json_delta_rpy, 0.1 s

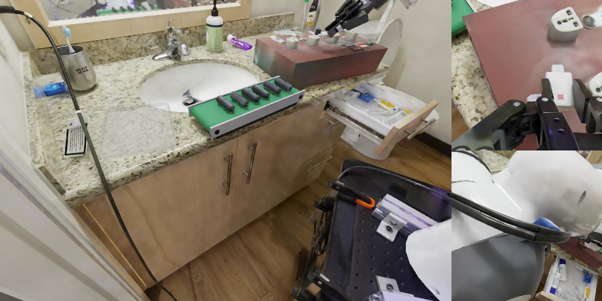R 519 356 155, -25 62 -74, 89 45 8, 23. Camera -309 314 354, 65 30 -70, 45 -89 4

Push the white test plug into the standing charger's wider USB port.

{"arm": {"position": {"x": 6.6, "y": 2.5, "z": 7.2}, "rotation": {"roll": -2.5, "pitch": -2.9, "yaw": 1.7}, "grip": 0.00}}
